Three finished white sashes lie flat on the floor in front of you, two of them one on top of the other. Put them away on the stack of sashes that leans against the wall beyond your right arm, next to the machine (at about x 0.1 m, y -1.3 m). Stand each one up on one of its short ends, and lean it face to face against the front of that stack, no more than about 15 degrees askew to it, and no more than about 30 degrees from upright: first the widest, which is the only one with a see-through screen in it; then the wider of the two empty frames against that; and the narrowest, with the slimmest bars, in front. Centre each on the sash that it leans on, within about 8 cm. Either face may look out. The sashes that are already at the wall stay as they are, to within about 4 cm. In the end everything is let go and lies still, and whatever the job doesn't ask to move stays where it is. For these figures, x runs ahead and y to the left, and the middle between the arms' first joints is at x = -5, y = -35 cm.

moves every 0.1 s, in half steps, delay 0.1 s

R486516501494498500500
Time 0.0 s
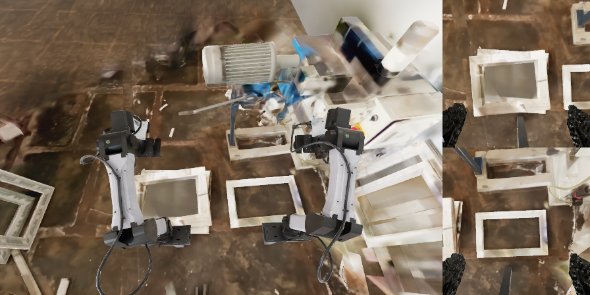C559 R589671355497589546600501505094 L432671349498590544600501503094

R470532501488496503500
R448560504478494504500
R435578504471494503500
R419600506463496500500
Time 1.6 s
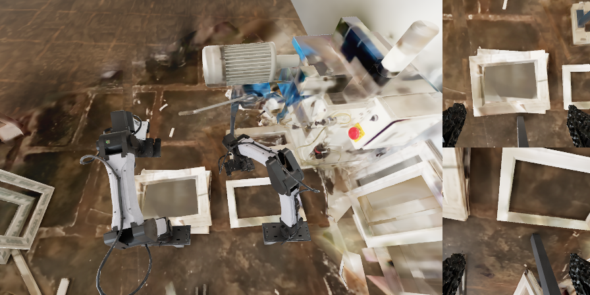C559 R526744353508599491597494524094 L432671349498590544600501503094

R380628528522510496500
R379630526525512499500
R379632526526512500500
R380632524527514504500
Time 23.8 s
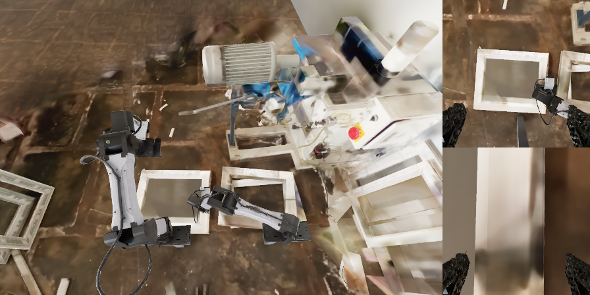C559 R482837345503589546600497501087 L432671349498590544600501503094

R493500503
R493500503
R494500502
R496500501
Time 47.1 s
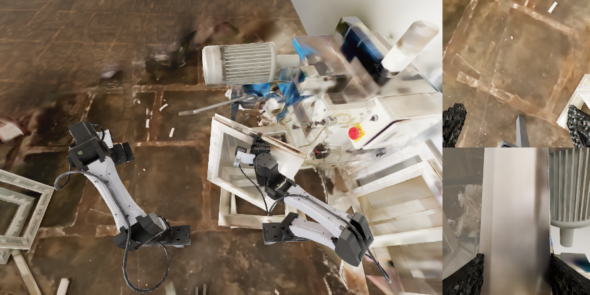C559 R541679366493519598507402520057 L405671338480590539590501543094

R513486499504480500490
R514494499501474497490
R513504499499468492490
R514516497496464491490
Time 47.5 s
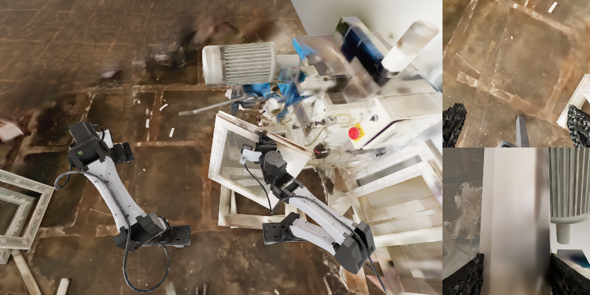C559 R546675367490518598510402519057 L405671338480590539590501543094

R514522492496458489490
R518528486496454489490
R518530480496450491490
R521530472498448494490
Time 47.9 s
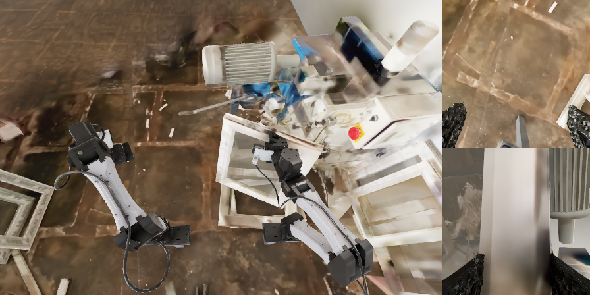C559 R556675368483521596506403522057 L405671338480590539590501543094

R521530466499446496490
R530530456498448501490
R538530448499450503490
R554536442497466510490
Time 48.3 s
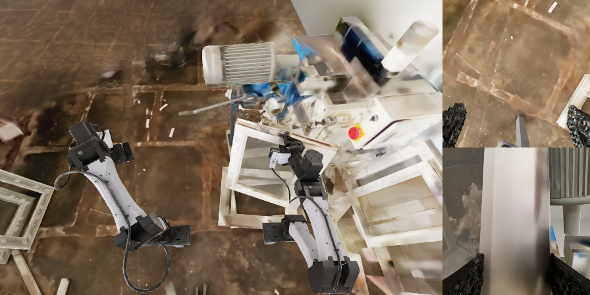C559 R572677365477522595505403524057 L405671338480590539590501543094

R566542439495478515490
R569548440491496516490
R567554447488508518490
R557558447487512516490
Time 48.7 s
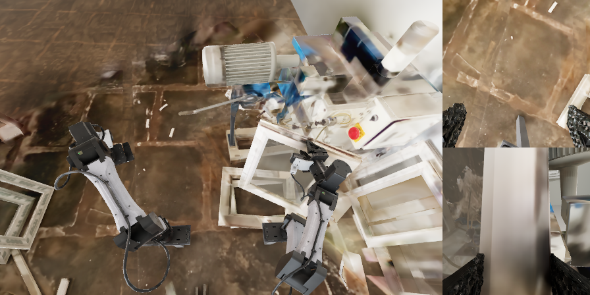C559 R594677358488520597510403521057 L405671338480590539590501543094

R551564445486516514490
R546566437487516511490
R542568432488518509490
R536566428490518506490
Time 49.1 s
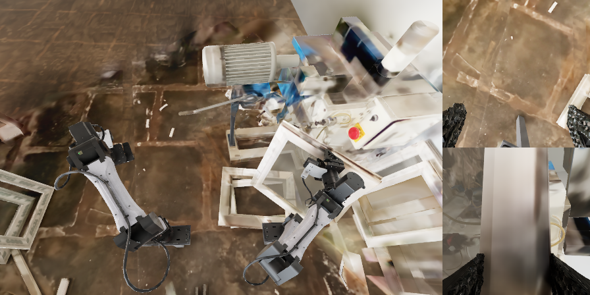C559 R610678347514520597513403518057 L405671338480590539590501543094

R531566427490518506490
R530564430490520508490
R530566434493520509490
R540566437497522514490
